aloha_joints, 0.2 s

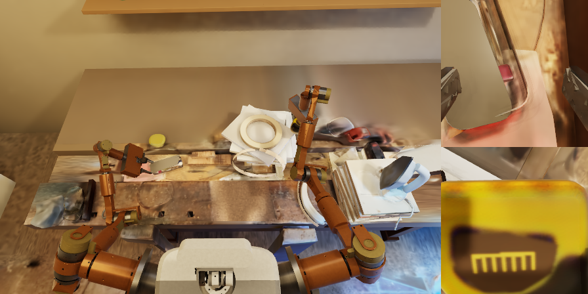R joints 161 -91 -57 -64 -33 118 43, 668 -401 267, 15 -17 -98, -88 -48 -5, 74. L joints 48 92 -116 -79 -38 116 76, 524 375 92, 2 -64 -76, -100 -3 -1, 55. Camera -88 -22 1299, 52 2 -85, 0 -100 -2
[0.830, 1.613, -2.030, -1.379, -0.659, 2.027, 1.331, 0.66, 2.814, -1.589, -0.990, -1.116, -0.571, 2.060, 0.747, 0.88]

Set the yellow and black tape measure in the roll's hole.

[0.835, 1.617, -2.027, -1.384, -0.654, 2.025, 1.328, 0.65, 2.813, -1.589, -1.108, -1.128, -0.384, 2.050, 0.545, 0.80]
